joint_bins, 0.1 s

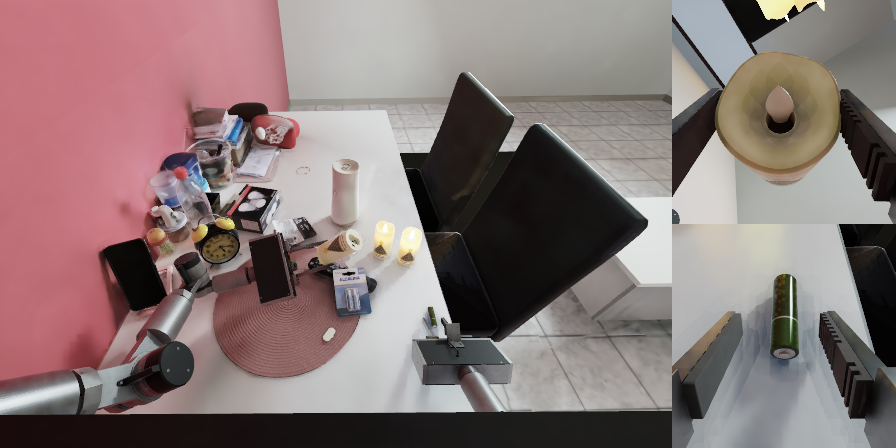R joints 74 -97 -97 -109 -14 37 7, 465 -232 19, 84 1 -54, 1 -100 -1, 38. L joints -120 -107 68 -45 -74 83 -41, 594 26 120, 22 -97 14, 85 26 47, 52. Torso joints 653. Base. Camera 143 -2 674, 71 0 -71, 0 -100 -1

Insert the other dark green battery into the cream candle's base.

129 128 128 129 128 127 128 106 128 128 128 128 128 128 128 31 128 128 128 128
